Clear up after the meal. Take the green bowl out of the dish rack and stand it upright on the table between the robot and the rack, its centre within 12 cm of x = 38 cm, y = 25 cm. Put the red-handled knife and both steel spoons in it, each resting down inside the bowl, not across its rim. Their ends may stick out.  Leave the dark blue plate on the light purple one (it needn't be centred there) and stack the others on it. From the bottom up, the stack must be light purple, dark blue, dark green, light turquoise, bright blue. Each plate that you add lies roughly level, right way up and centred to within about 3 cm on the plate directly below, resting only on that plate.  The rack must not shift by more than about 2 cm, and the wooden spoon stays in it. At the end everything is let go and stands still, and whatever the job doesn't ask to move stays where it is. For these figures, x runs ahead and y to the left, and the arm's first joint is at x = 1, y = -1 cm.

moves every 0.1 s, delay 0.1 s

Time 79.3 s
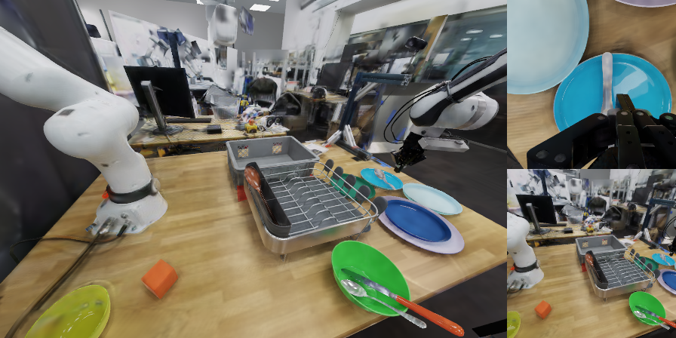C533 R659595397498600504401497511002e646466296

R504534511497495498524
R505539510496495498515
R505537509496495498507
R504530508496495498500
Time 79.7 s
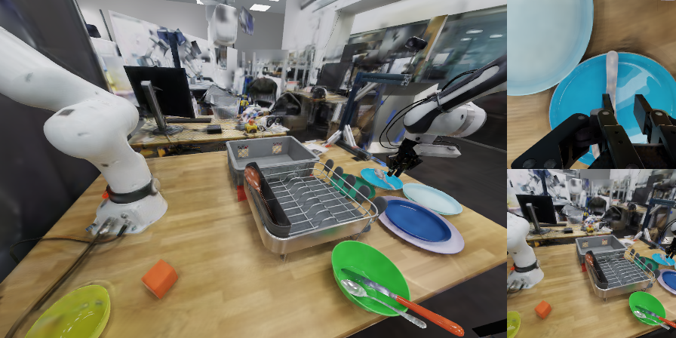C533 R660603399498600503400498507028e647472299

R503519506496496498500
R503513504497497498500
R502510502497498498500
R502509500497498498500
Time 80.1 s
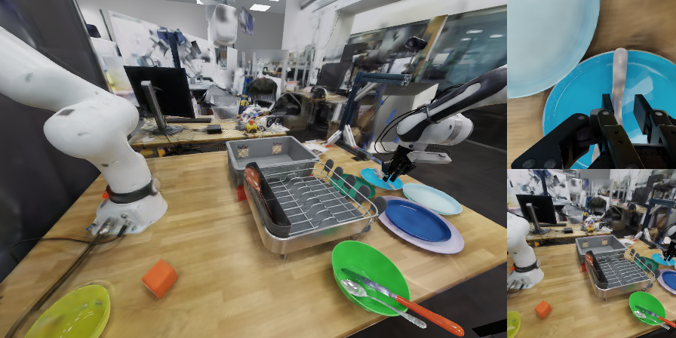C533 R660611401499600502400499504027e647480302

R502509499497499498500
R503508498497499498500
R503508498497499498500
R503508498497499499500
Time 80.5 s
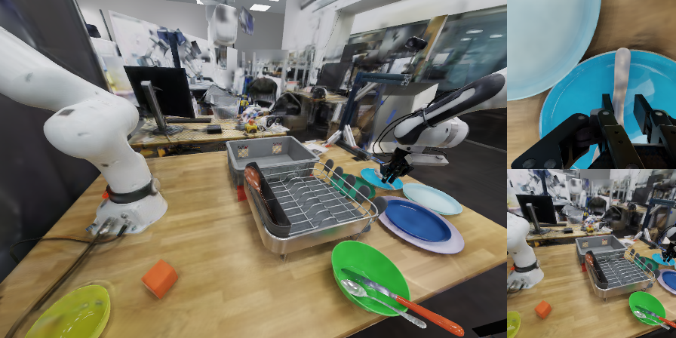C533 R660614401499600502400499504027e647482303

R503507498497499499500
R502504498497499499500
R502502498497499498500
R502500498497499498500
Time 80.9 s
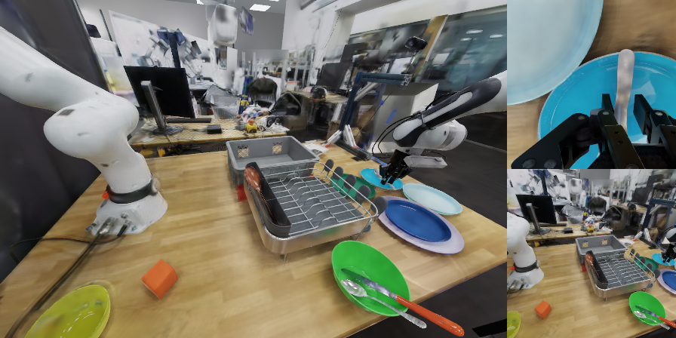C533 R661616401499600501400499504027e647484303

R501499497497499498500
R501499497497499498500
R501499497
R501499498
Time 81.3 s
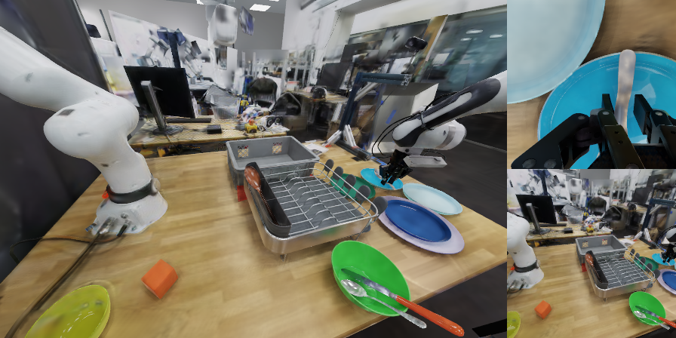C533 R661616401499600500400499502027e647484303

hold
hold
hold
hold
